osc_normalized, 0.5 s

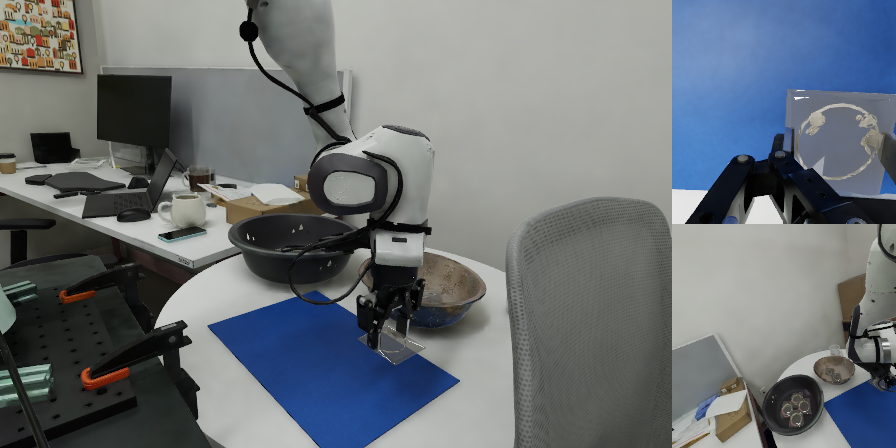R 539 -151 65, 2 0 -100, 100 0 2, 64. Camera 82 -538 447, 62 73 -30, 77 -63 5

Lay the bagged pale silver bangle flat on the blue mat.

[0.001, -0.026, -0.168, 0.010, 0.004, 0.002, 0.44]
